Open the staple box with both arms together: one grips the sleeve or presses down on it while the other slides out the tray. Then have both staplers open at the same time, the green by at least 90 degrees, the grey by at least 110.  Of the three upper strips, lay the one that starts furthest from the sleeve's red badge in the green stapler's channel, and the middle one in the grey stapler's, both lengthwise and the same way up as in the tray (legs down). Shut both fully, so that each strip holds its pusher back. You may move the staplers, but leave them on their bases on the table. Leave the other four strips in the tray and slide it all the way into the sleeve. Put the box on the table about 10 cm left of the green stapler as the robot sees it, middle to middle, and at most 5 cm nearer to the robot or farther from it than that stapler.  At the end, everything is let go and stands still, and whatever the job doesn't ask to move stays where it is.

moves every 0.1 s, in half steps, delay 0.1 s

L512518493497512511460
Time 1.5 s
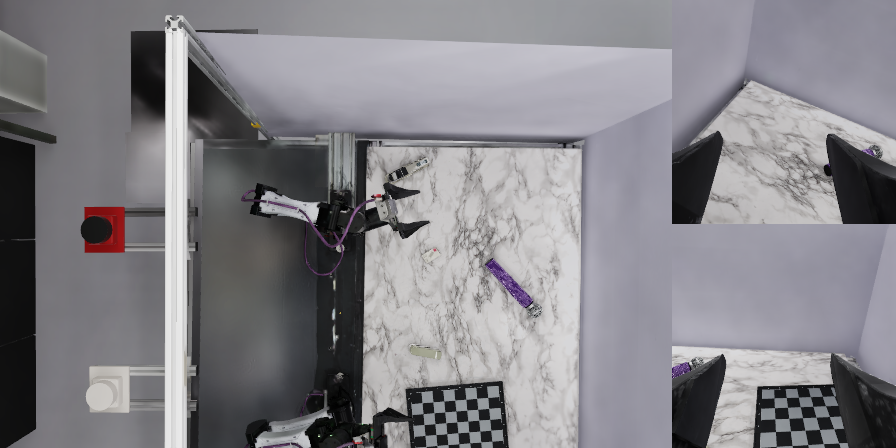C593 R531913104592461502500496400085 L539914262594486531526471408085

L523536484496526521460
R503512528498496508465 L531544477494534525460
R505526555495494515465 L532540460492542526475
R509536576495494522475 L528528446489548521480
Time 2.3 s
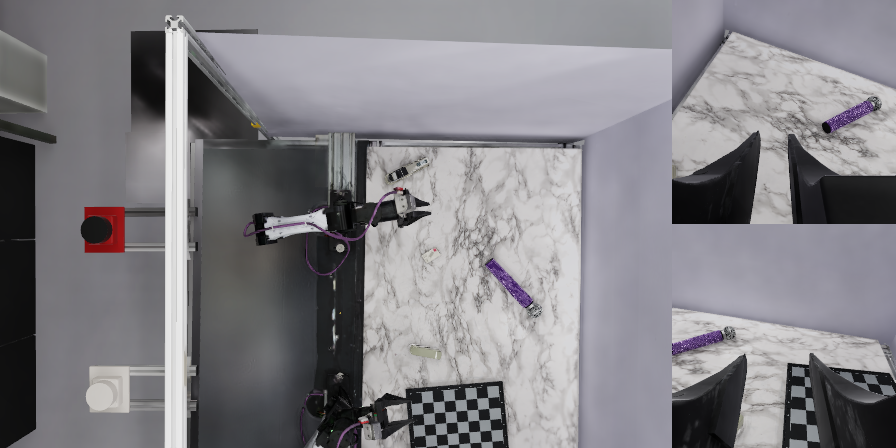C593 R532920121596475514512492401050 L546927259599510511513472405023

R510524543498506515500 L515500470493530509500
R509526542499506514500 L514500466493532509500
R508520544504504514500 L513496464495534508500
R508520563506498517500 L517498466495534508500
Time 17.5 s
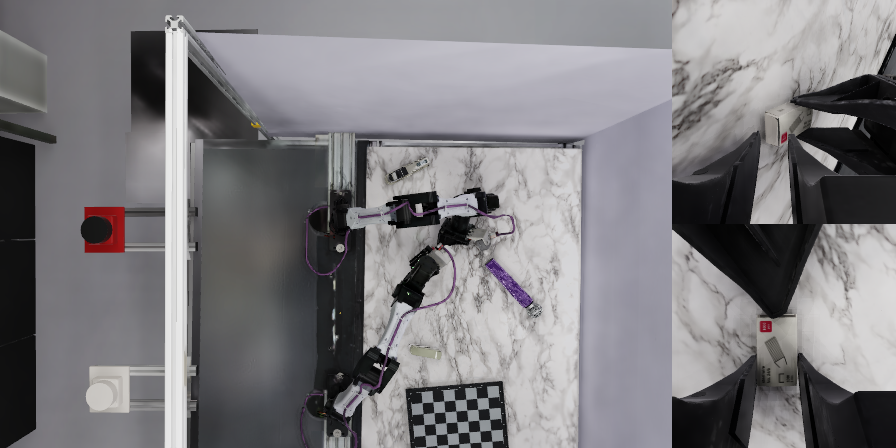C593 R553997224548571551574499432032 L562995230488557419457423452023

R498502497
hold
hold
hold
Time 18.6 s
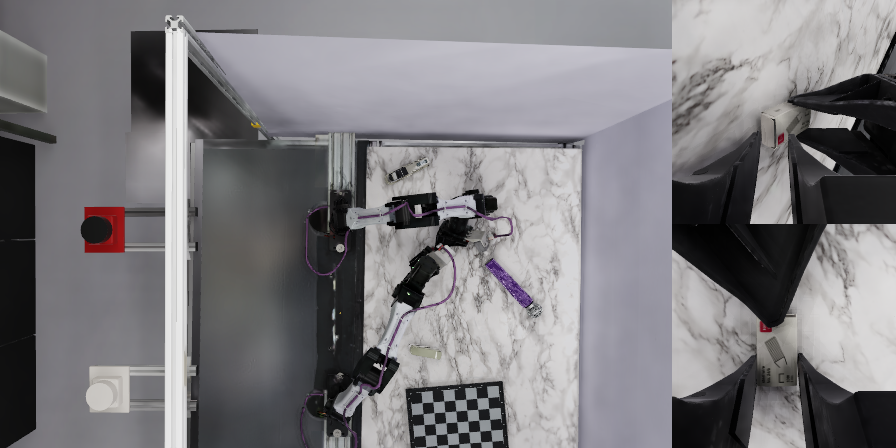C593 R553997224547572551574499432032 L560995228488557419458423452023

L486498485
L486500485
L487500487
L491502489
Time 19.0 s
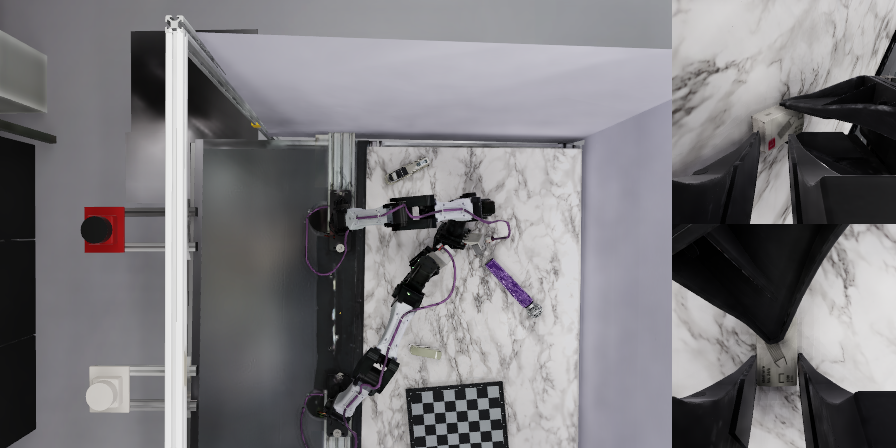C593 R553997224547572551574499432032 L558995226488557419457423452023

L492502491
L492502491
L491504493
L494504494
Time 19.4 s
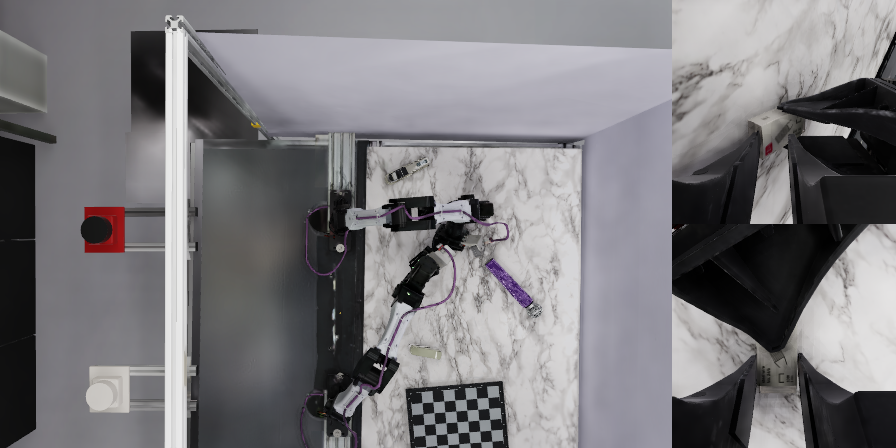C593 R553997224547572551574499432032 L558996225488557419458423452023

L496504498
L497504499
L496506500
L496508500
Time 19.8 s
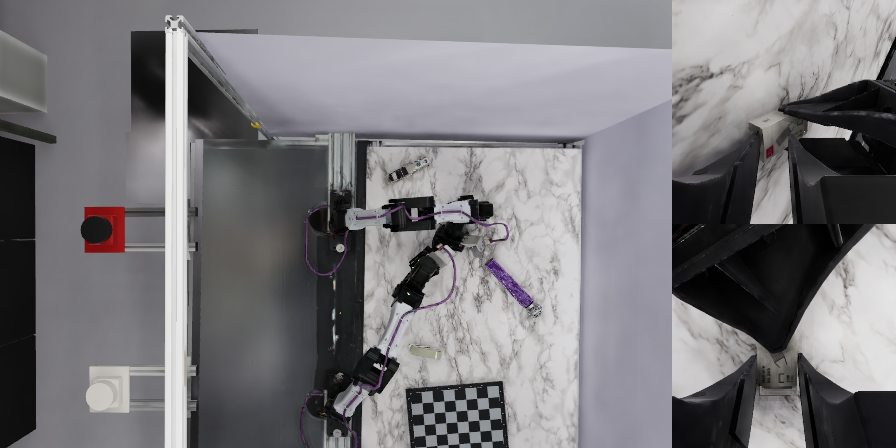C593 R553997224547572551574499432032 L558996225488558419457424452023

L496508500
L495508499
L493506500
L493506500
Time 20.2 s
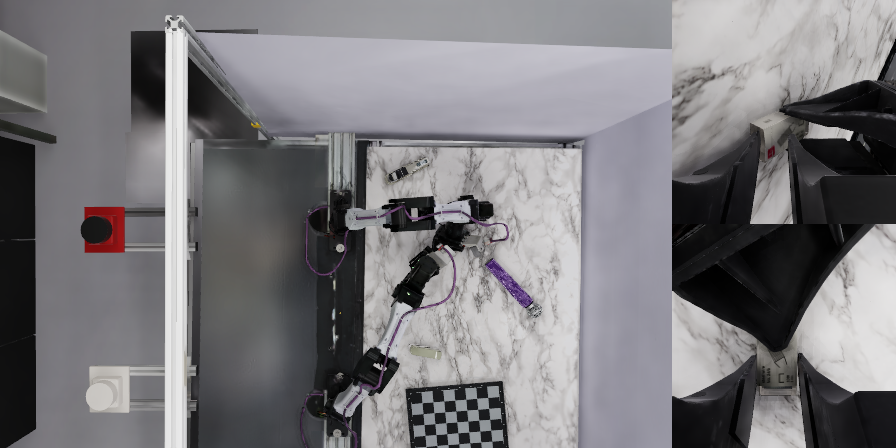C593 R553997224547572551574499432032 L558996225489558419457424452023

L493506500
L493506500
L493506500
L496504500
L497504502
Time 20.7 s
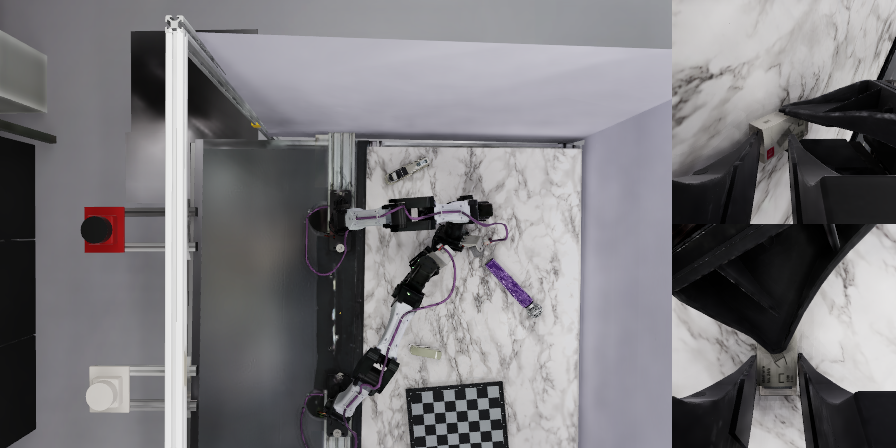C593 R553997224547572551574499432032 L558997225489557419457423452023

L498504504
L499504503
L499504503
L499504503
L499504503
L498504501
L498504501
L498504501
L499502503
hold
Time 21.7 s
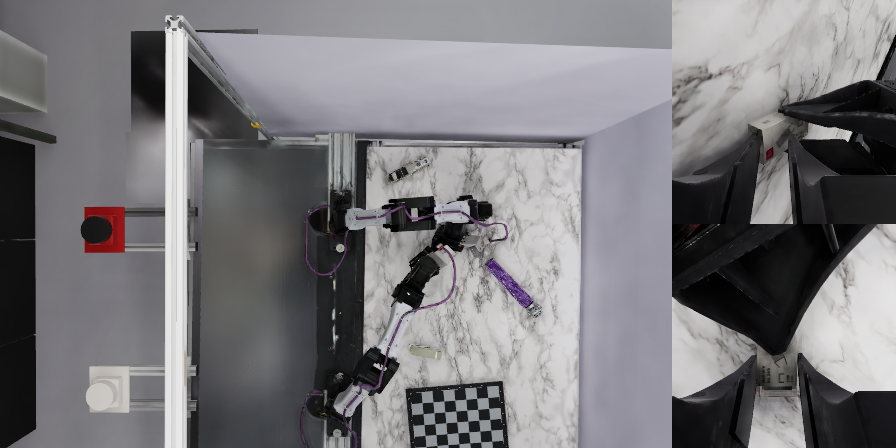C593 R553997224547572551574499432032 L558997224489557418457423452023

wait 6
R503502501500500500514
R501500502500500500515
R501500502500500500512
R499496510
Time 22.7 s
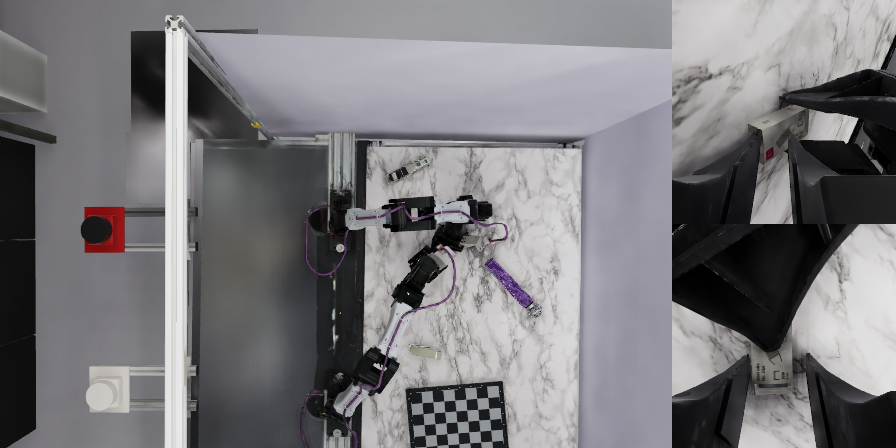C593 R553998222548573549573497431046 L558997224489557418457423452023

R499496510
R499496510
R499496510
R499496510
R499496510
R494496501
R488494496
R482494490
R479494485
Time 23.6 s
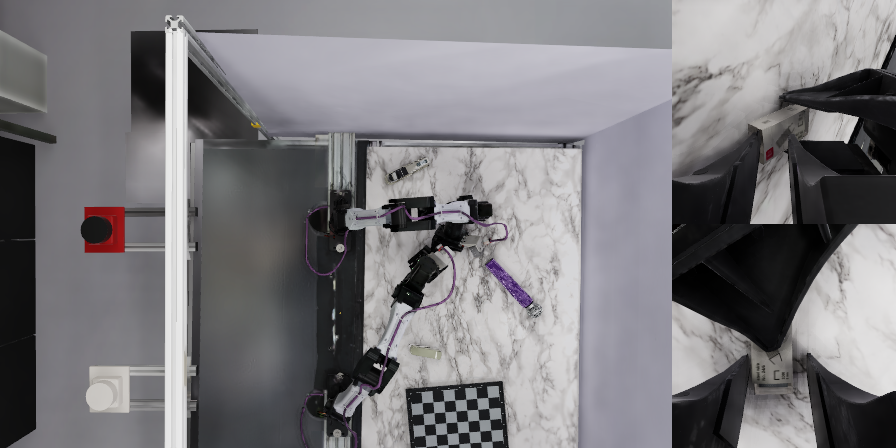C593 R553998222548572549573498432046 L558997224489557418457423452023

R480494482
R481492481
R483492483
R480492482
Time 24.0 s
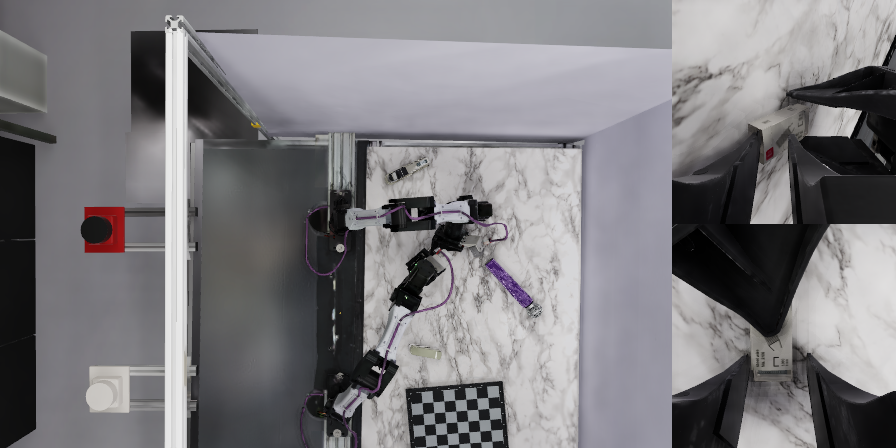C593 R551998220548572550573499432046 L558997225489557418457423452023

R483492487
R486492492
R491490496
R491490496
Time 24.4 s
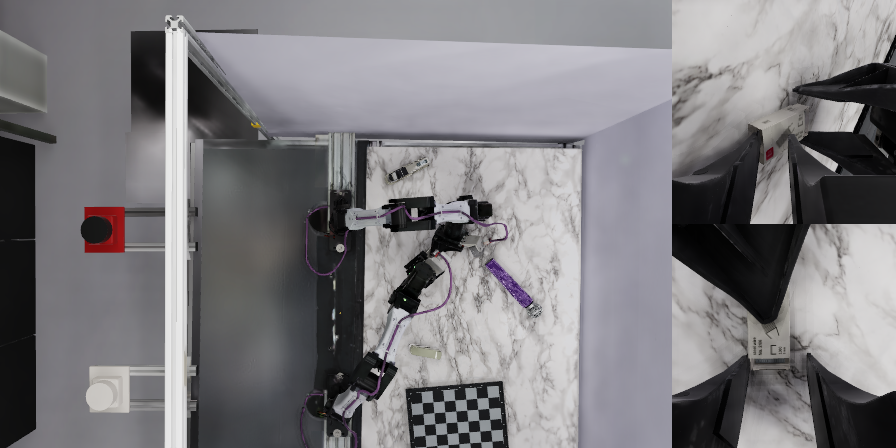C593 R550998219547572550573499432046 L558997225489557418457423452023

R492492498
R493492500
R497490502
R501492502
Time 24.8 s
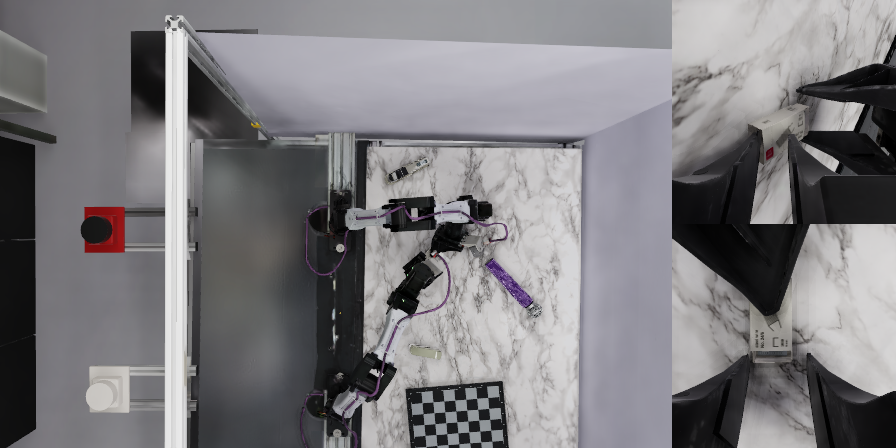C593 R548998218547573550574499432046 L558997225489557418457423452023

R504492502
R504492502
R505492501
R505492501
R505492501
R504492502
R504492502
R505492504
R505492504
R505494504
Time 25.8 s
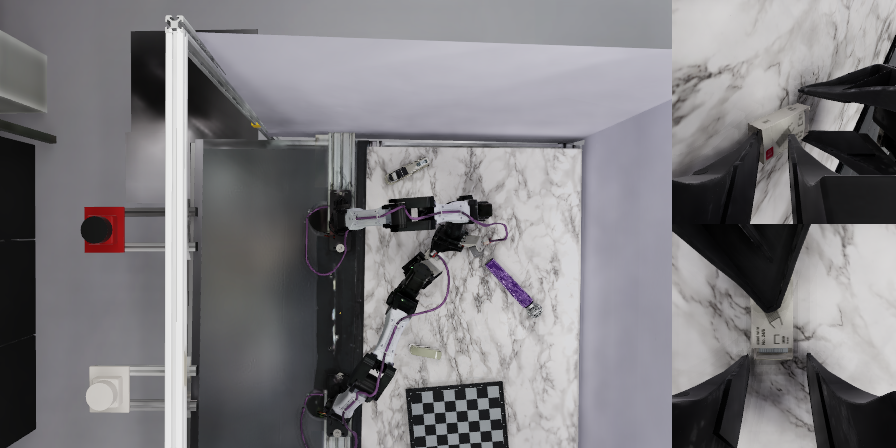C593 R548997218547573549574499432046 L557997225489557419457423452023

R505494504
R505494504
R503494505
R503494505
R505494504
R503494505
R505494504
R502494503
R502494508
R502494511
R502496511503500501479
R501498509502500499479
R500504504500500500484
R499506503
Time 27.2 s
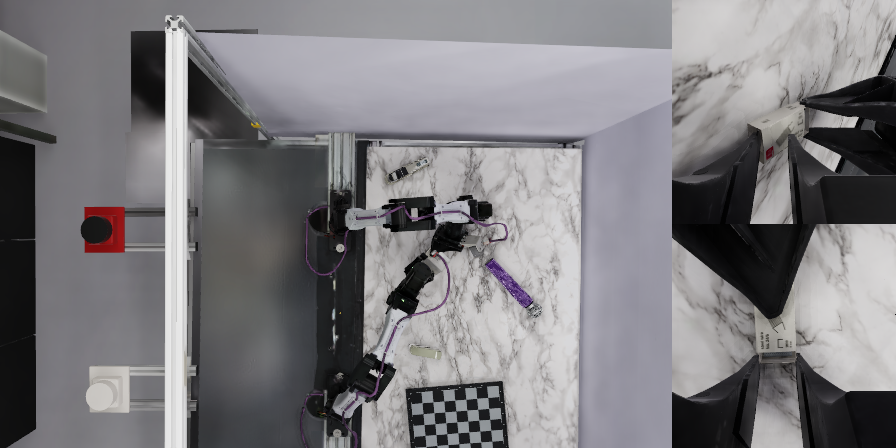C593 R548996219548572550573499432028 L557997225488557419457423452023

R499506503
R499506503
R499506503498500501506
R499506503
R499506503
R499506503
R492508495
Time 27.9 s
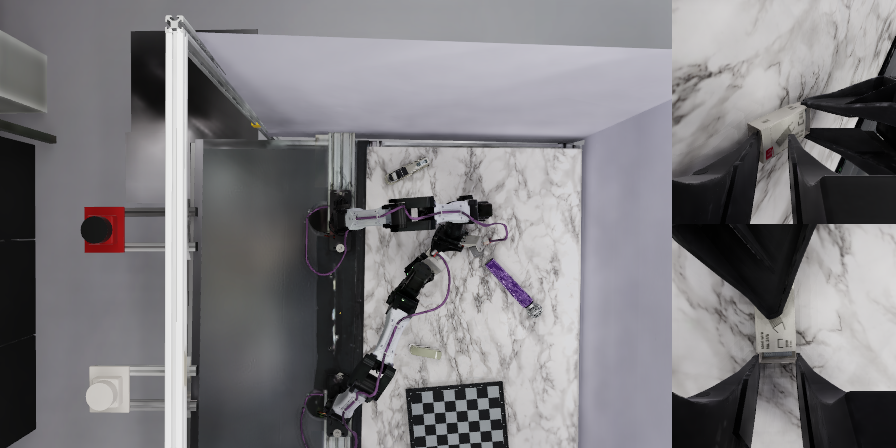C593 R548996219548572550573499432028 L557997225488557419457423452023

R487508489
R483508483
R476510475
R477508477
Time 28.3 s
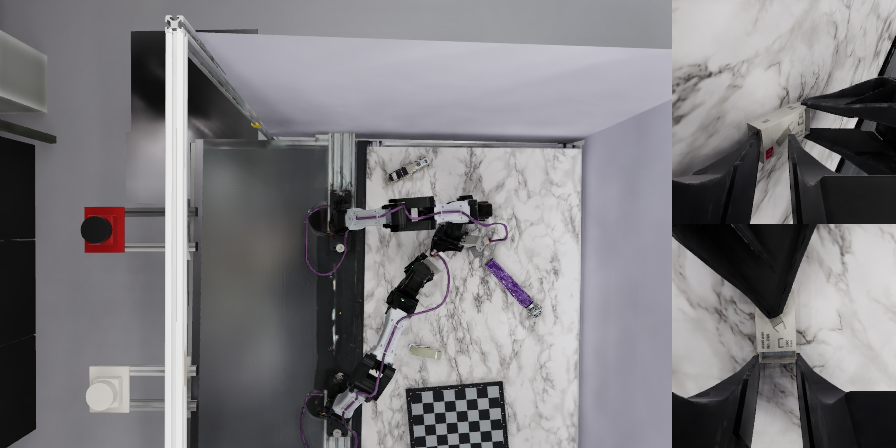C593 R548996219548572550573499431028 L557997225488557419457423452023

R475506473
R476506475
R475506473
R474506472
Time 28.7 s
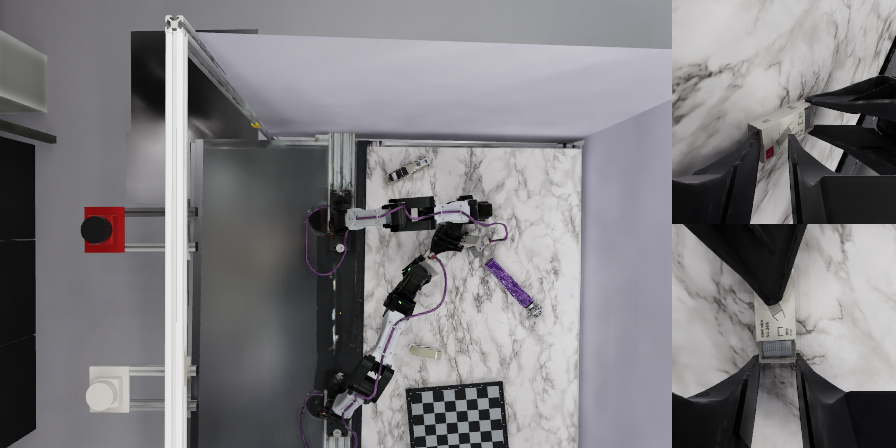C593 R546996216549572550573499431028 L557997225488557419457423452023

R475506473
R472506473
R477506477
R480506479
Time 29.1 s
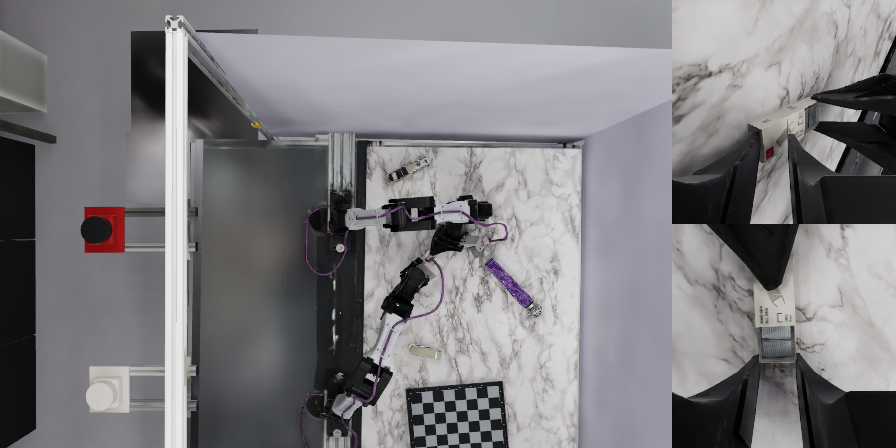C593 R545996215549571550573499431028 L557997225488557419457423452023

R484504484
R484504484
R484504484
R484506484
R486504485
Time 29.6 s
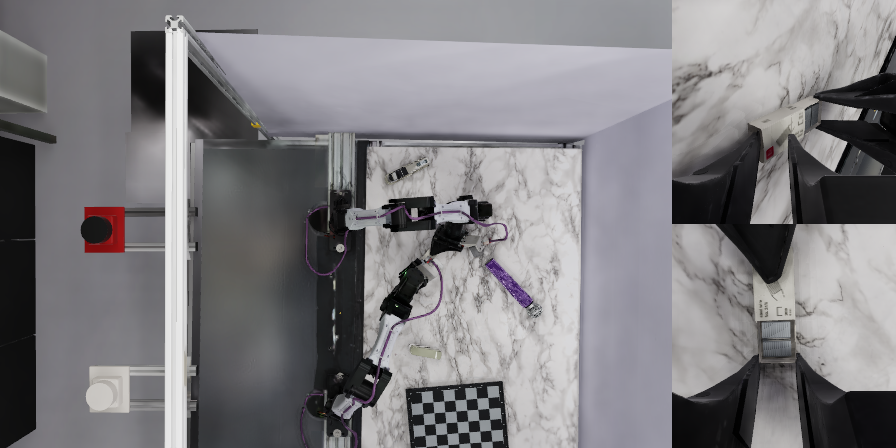C593 R544996214549572550573499431028 L557997225488557419457423452023

R490504492
R495504496
R497504499
R497504499
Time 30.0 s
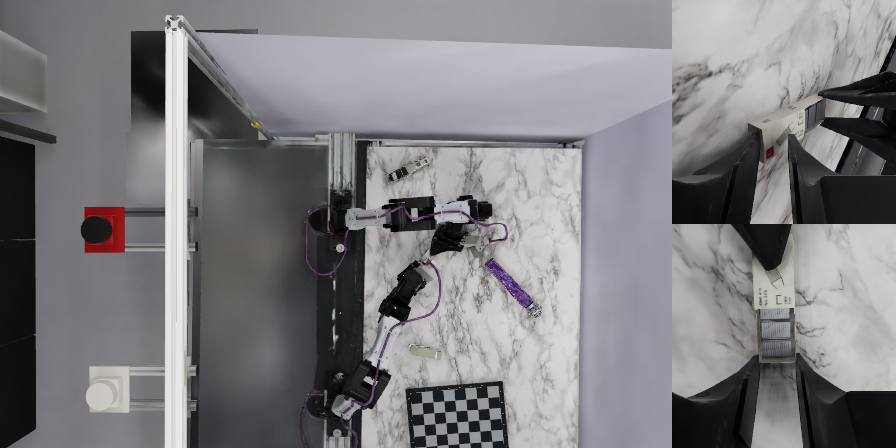C593 R543996213548572550573499431028 L557997225488557419457423452022

R497504499
hold
R499504498
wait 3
L499492498
L499484498
L500476507
L502466515
L505452532
L507438543
L506418552
L499408557494500506500
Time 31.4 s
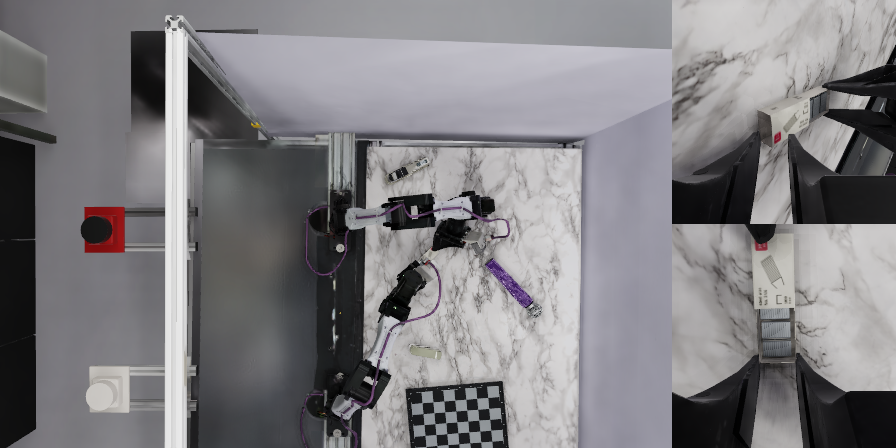C593 R542996213548572550573499432028 L560993231490560421455426450023

L490414541492502507500
R501502497500500500514 L475420532500490504500
R502502499500500500514 L459432525505478501500
R502500499500500500511 L448436529514466496500
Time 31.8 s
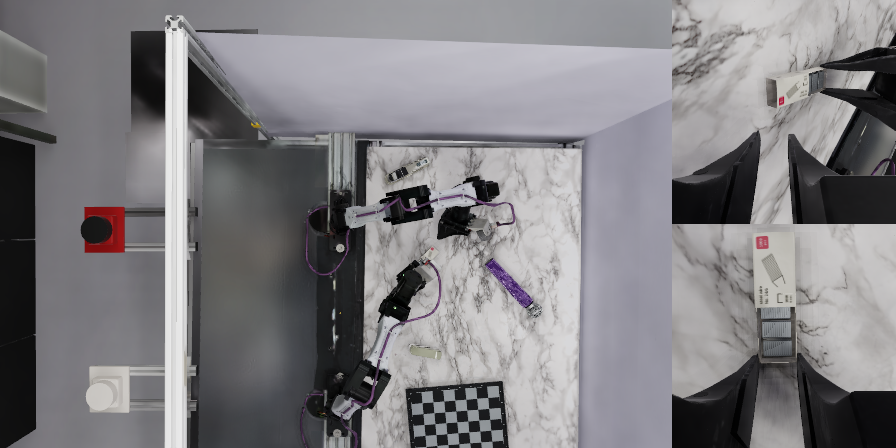C593 R541997212546573550574500432041 L559986239492562422456427447023

R505494504 L458434535520458486500
R499468498 L470446544523454479500
R495444491 L474464546524452481500
R495422475502516492500 L474476546523452484500
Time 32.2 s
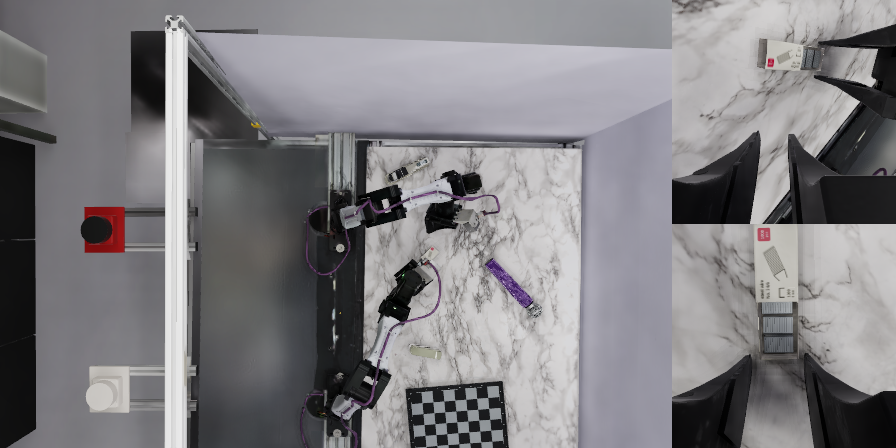C593 R541997212546573550574500433042 L552979245509570429461438433023

R498406462504532488500 L475482548521452485500
R498416438505546485500 L476480549522452482515
R494440420502554485500 L476480549523452479515
R495464403501558486500 L473480549523452479521
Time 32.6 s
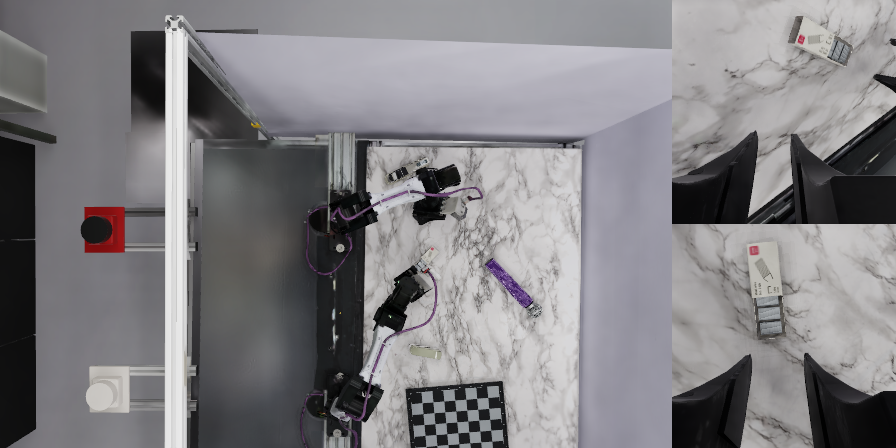C593 R540983207555569548566499425042 L546978253529578444473451417032

R498474396499562487500 L473482549523454479511
R503476396502564485505 L474484550523454479508
R503472396503564482505 L473488551521454480500
R502476394503564482506 L471490552521454480500
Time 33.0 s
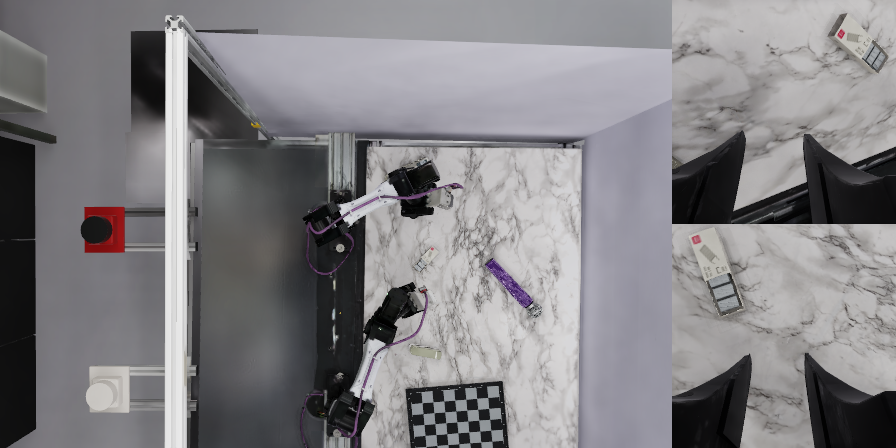C593 R539979194568565532545497411044 L540976261547581464488466407047

R501478392502564480500 L472490554523454479500
R501482390502564480500 L474490553523454479500
R498486384500564481500 L474490553524456478500
R497488383499562479500 L473490556524456478500
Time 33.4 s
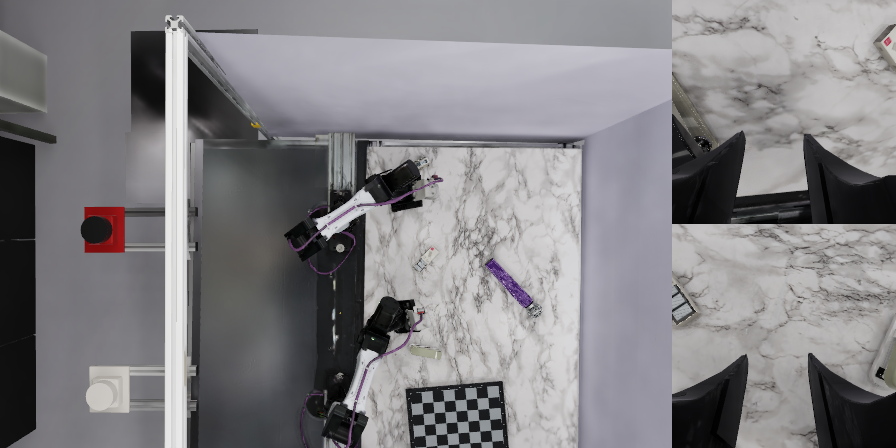C593 R538976180579560515520497402048 L533976269560579488507480402047

R496490381499562479500 L471492557524456478500
R497492409497546483500 L484492540516468484500
R498496415495542484500 L488492535513470483500
R498498422495536484500 L492492533511474484500
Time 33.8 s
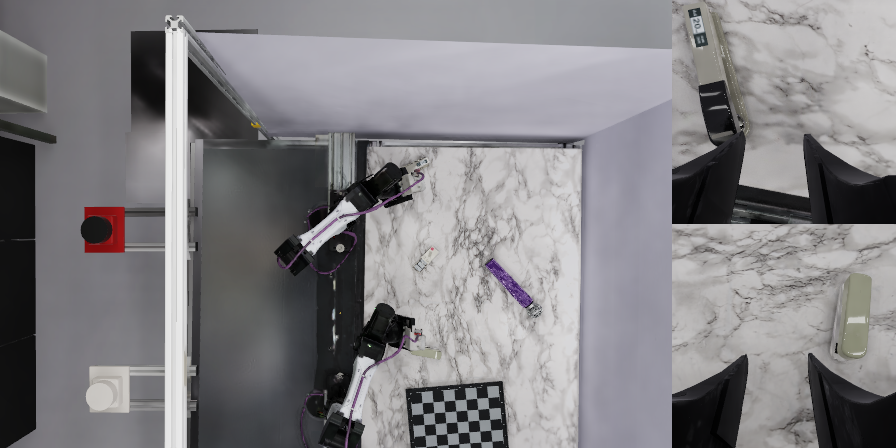C593 R537974166583555495494500400048 L527975277567573512526492404047

R497500420493534485500 L487496533511474484500
R498498434492528486500 L493494527510480485500
R501500443493520488500 L500490523510482485500
R502504450491514489500 L502492520508486486500
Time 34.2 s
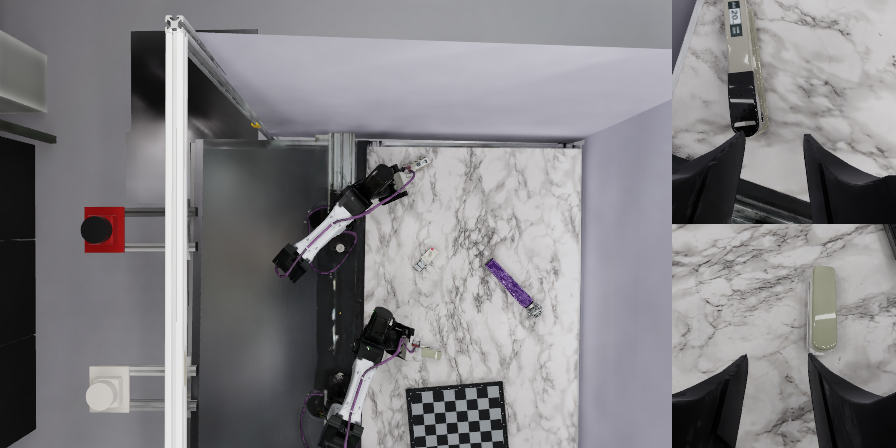C593 R536975160583553487483501401048 L524976281568570523535497406047

R502506450490508492500 L501498518506486487500
R505502457492506491500 L501496518506486487500
R507500465494506490500 L503492517506488487500
R512500469494506490500 L505490516506488487500
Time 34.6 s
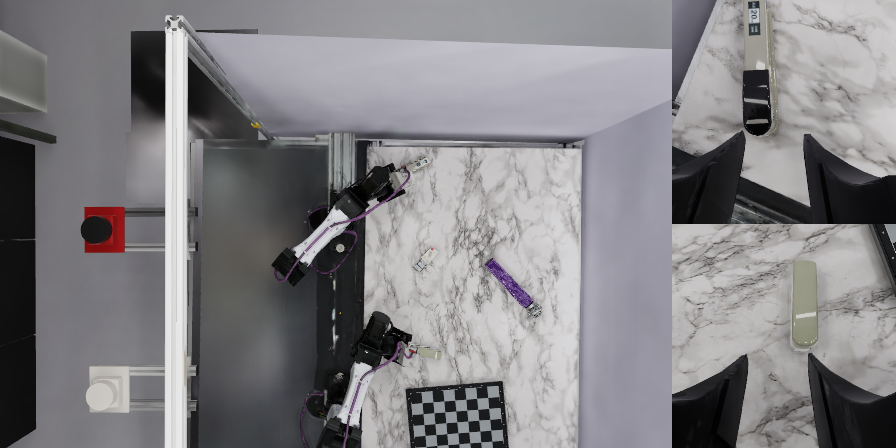C593 R535977155583553485482501402048 L523977283567568530540500409047

R512502469492506491500 L503490517506488487500
R512502469490506492500 L504492514505488485500
R512498474490506492500 L506490510503492486500
R512496481490504492500 L509490507502494487500
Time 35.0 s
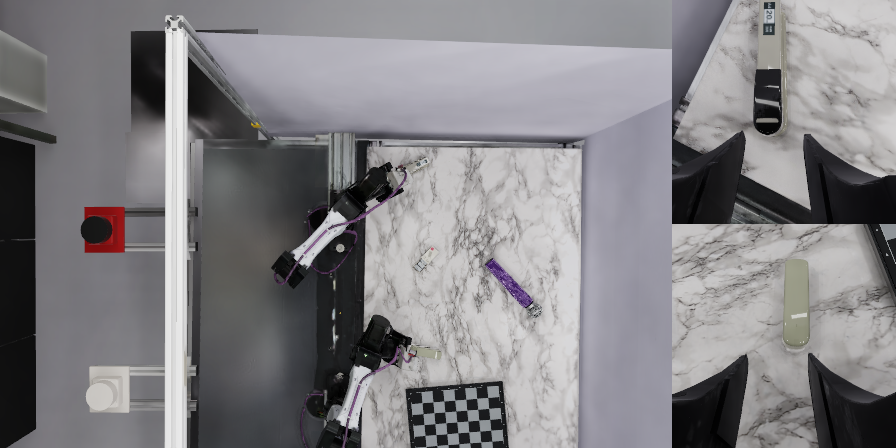C593 R534978153583553485481501402048 L521977285567565535545502411047

R513496483490504492500 L512488504501498490500
R512496481490504492500 L514488503501498490500
R512496481490504492500 L513488502501498490500
R512496481490504492500 L513488502501498490500
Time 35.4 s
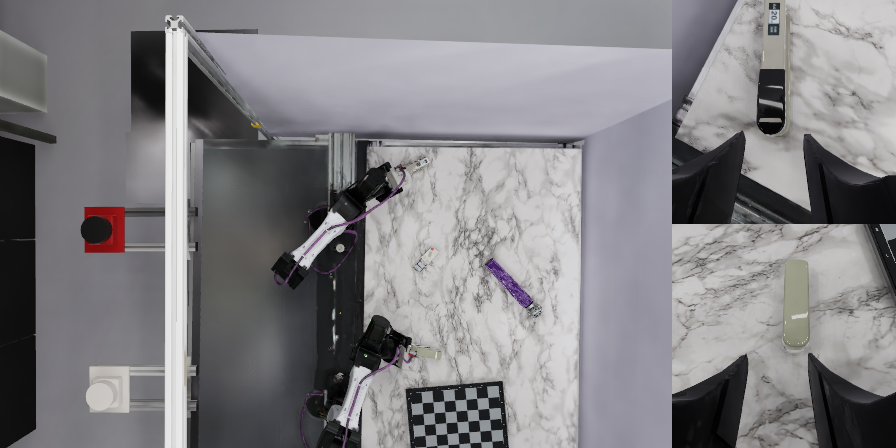C593 R535978152584553485481501402048 L521977286567564537546502411048

R510494485490504492500 L511490503499498491500
R507496489494504494500 L508494502499500494500
R503498493495502496500 L504496500
R502500496 L504500495
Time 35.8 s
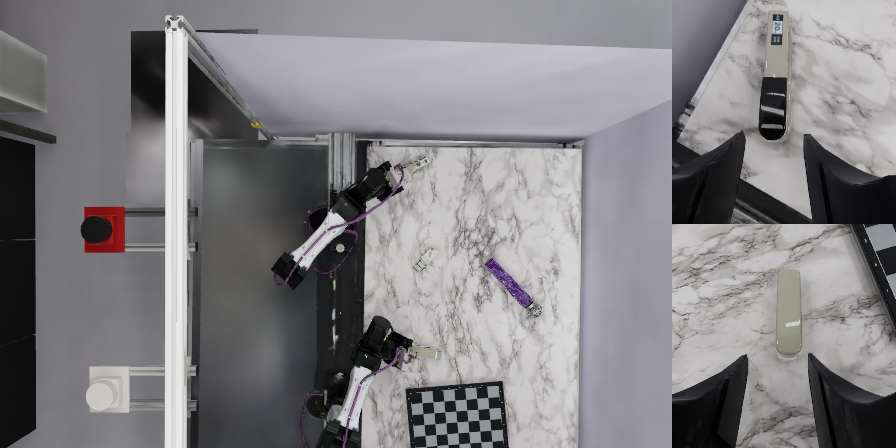C593 R536977151585549482479500402048 L522976286569562538548501412048

R501502497 L501502495
R499504498 L502502496
R497506499
R497506499
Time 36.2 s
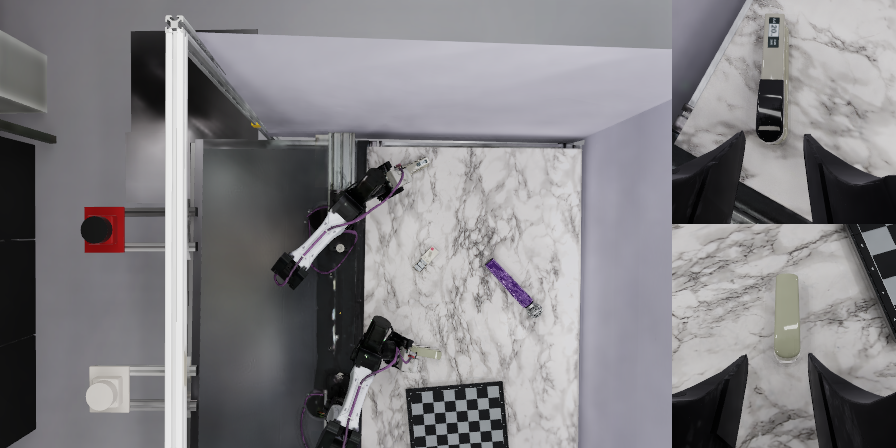C593 R536976150586548481479499402048 L523976286570561537547500412048

R497506499
R497506499
R497504499
R498504501
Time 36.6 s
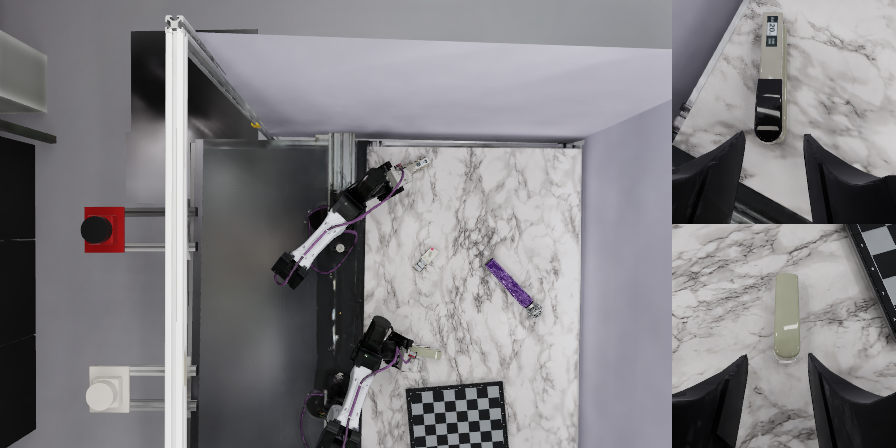C593 R536977150585548481479499402048 L523976286570562536547499411048

hold
hold
hold
hold
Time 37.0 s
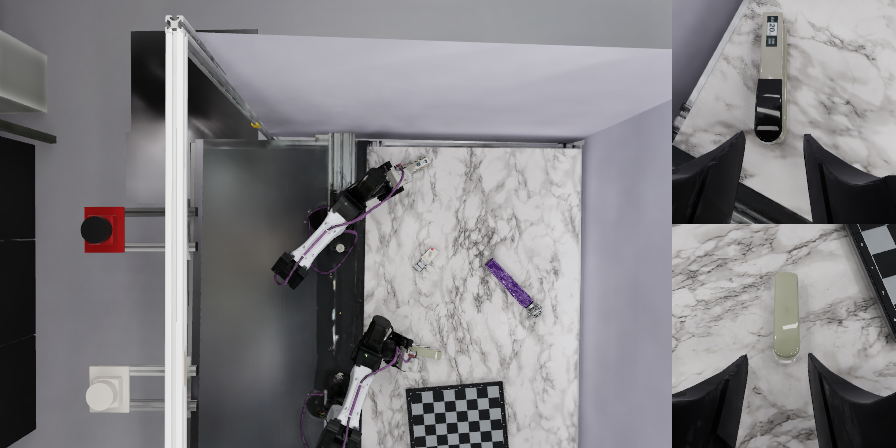C593 R536977150585549481479498402048 L523976286570562536547499411048

hold
R519516489 L512512512
R537530480 L525524522502502499500
R536530483 L525524522
R531534500505498501500 L525528522502502499500
R524534521509494499500 L527516521507502496500
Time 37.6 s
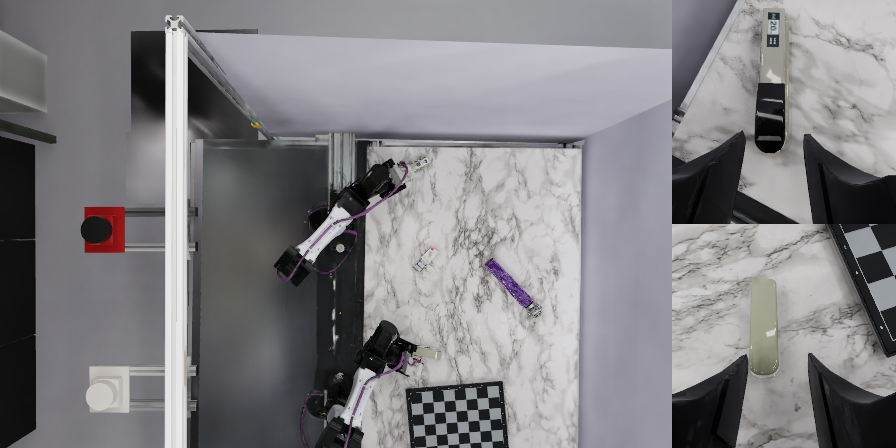C593 R540982145584548476476495403048 L525981288568565534547498412048

R519542519509494499500 L527516521508504493500
R517538513507496500500 L524516516507504496500
R513518518511496498500 L517514513507504496500
R512504521511496498500 L516508511506504494500
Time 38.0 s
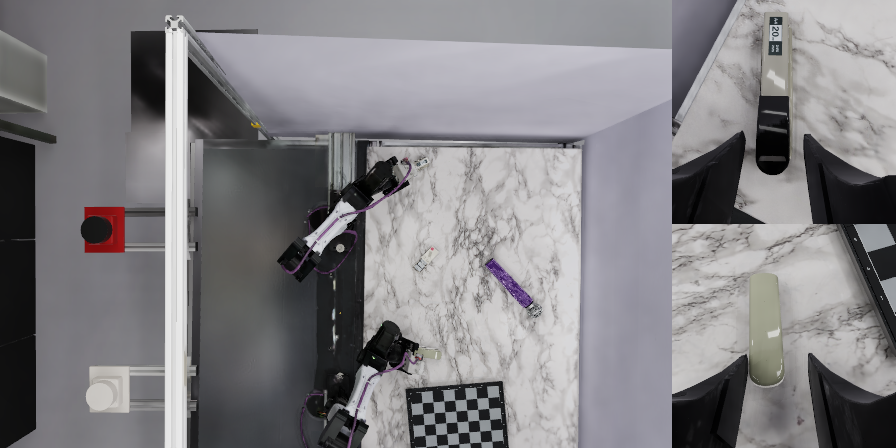C593 R541988144584549477477494403048 L527985290568564534546498411048

R509498518511496498500 L512510509506504494500
R507498515507496500500 L510512505505504497500
R505500513507496500500 L510514505505504497500
R504500511507496500500 L510512505505504497500
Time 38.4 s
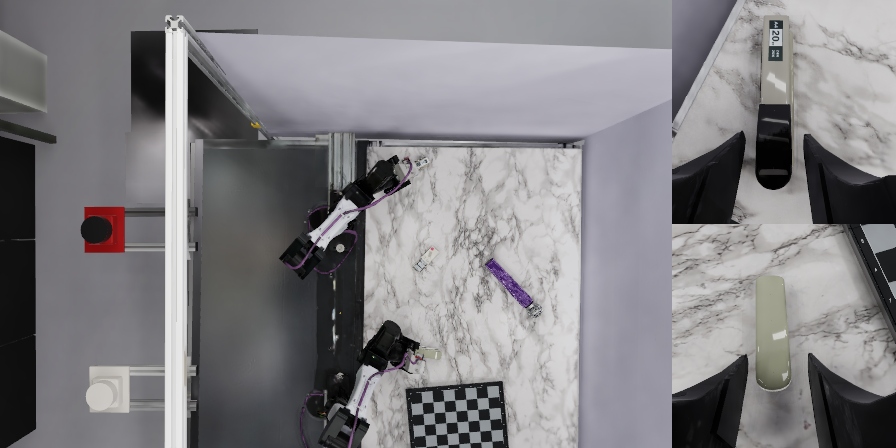C593 R542988145585548478477496403048 L529987291569564534545498411048

R503500510505498501500 L508510505505504497500
R502498508 L507504503505504497500
R501496506 L505500504505504497500
R501496506 L505496504505504497500
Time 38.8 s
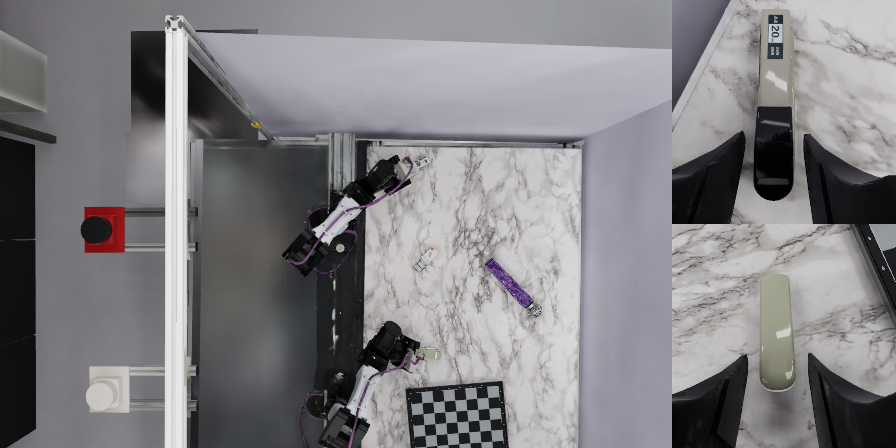C593 R542988146585549480478497402048 L529990291569564533545498411048

R502496503 L503496501505502497500
R502494503
R502494503
R502494503
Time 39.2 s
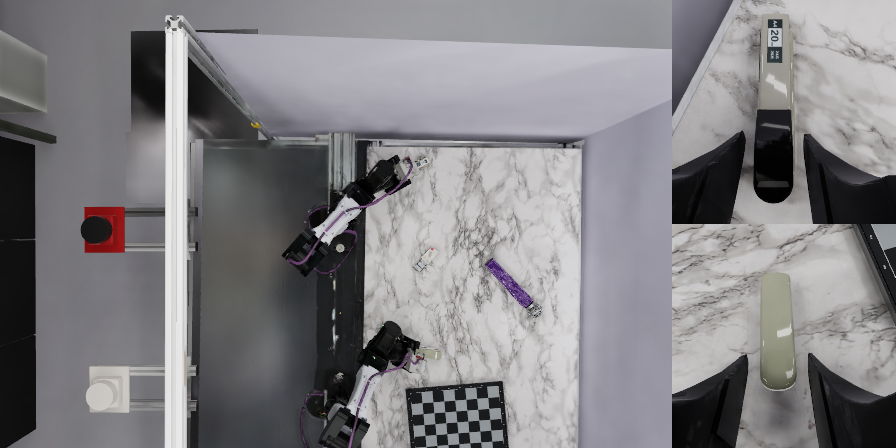C593 R542988146585549480478497402048 L530990291570563534545498411048

R502494503
R502494503
R502496503
hold
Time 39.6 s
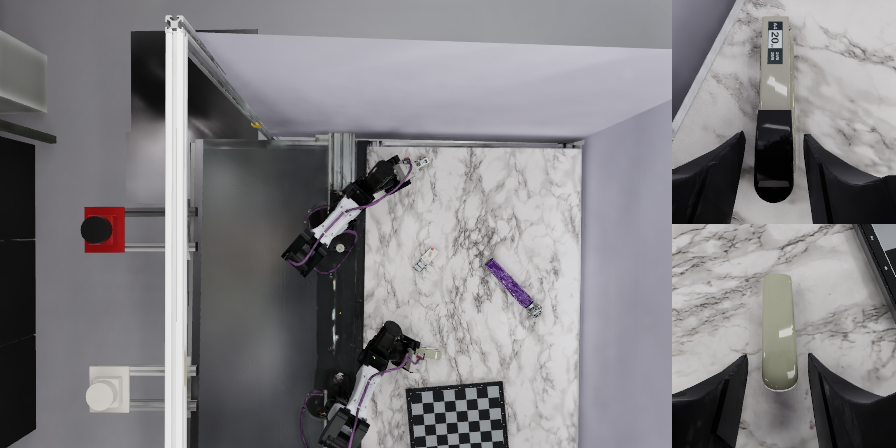C593 R543988147585549480478498402048 L530989291570562534544499410048

hold
hold
hold
R499500498500500500468 L500502500501500502468
R499500498500500500468 L500502500501500502468
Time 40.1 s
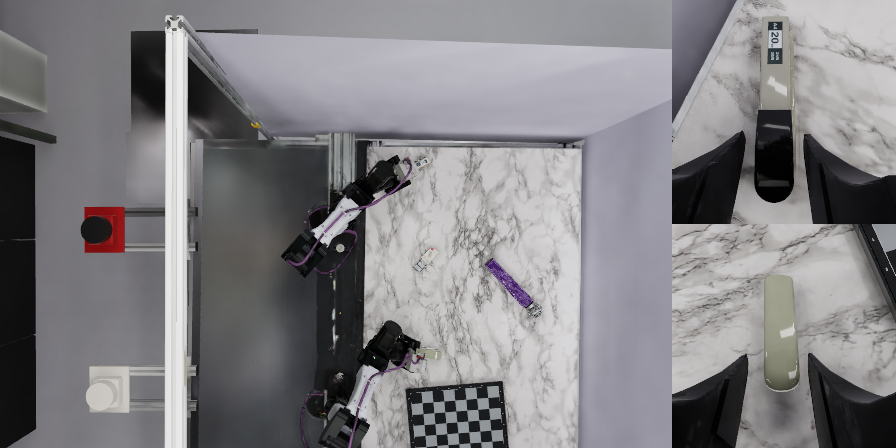C593 R543988147585549480478498402044 L530989291571562534544499410043

R500500500500500500477 L500502500501500502477
R500500500500500500489 L499500503498500501489
R500500500500500500489 L499502503498500501489
R500500500500500500489 L498502501498500501489
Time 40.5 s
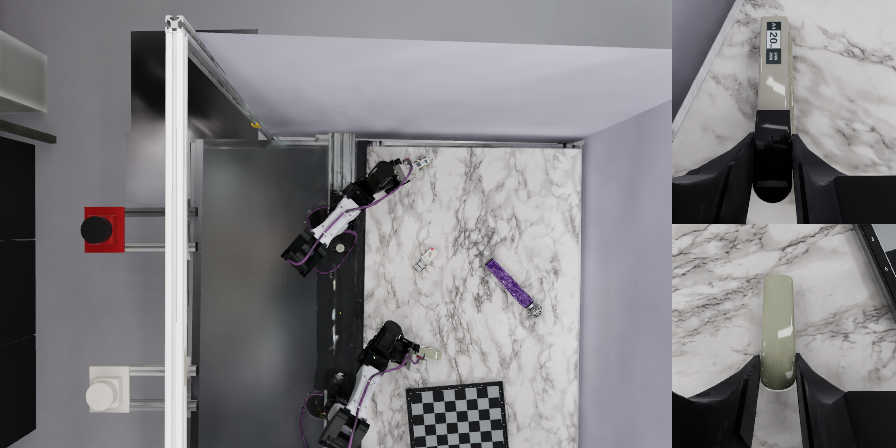C593 R543988147585549480478498402028 L530989291571562534544499410028

hold
L501496502
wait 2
R503480501503500512490 L510472494494500513490
R505460504505500525490 L521448488488498526490
R508452505511500538490 L528440485481496539490
R508456505512500544490 L533442485479492543490
R500472500511498549490 L523458488478486546490
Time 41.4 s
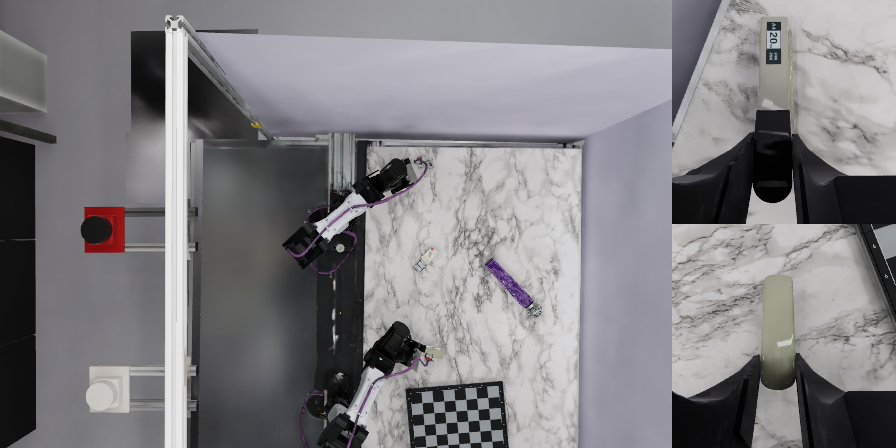C593 R546980149578560482476501403028 L535983289561575526539500408028

R495488499508494556490 L517468485478482546490
R493496500507494559490 L517470485478482546490
R492500502505492560490 L517468485480482545490
R493504504505490560490 L520468486479482543490
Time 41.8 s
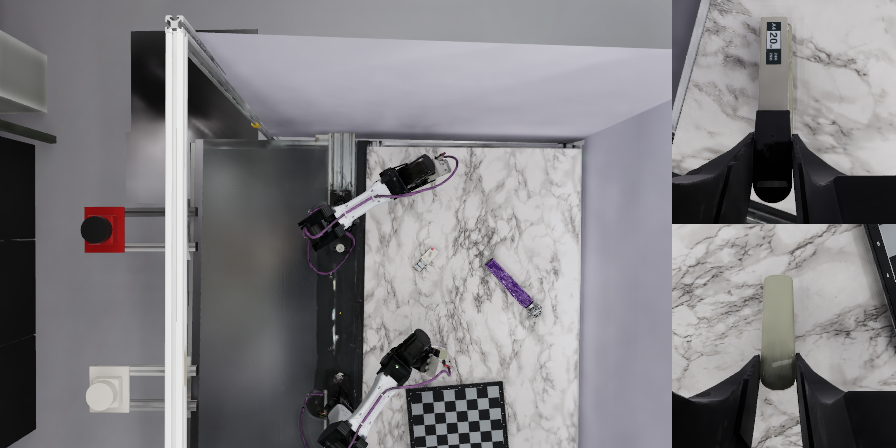C593 R549976149565575485474503403028 L540979287544588519541499409028

R490504503506488561490 L517468485480484545490
R493502504508488560490 L515470482480484545490
R496500505508488560490 L512472481480486545490
R494502506510488559490 L508474479480486545490
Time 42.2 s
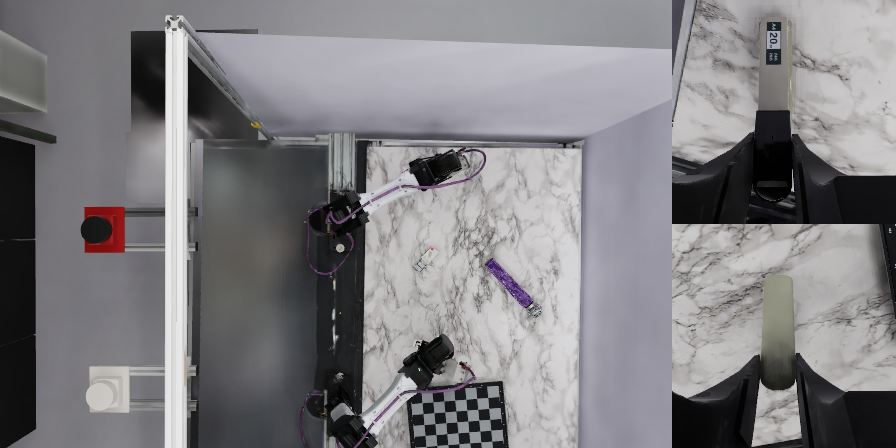C593 R552974149544589489474501404028 L548976287526596511543499410028

R491502505510488559490 L504476479480486545490
R482504501508490544490 L490478480487488536490
R475516501505490532490 L485480479487490533490
R468524501503490521490 L479478477489490532490
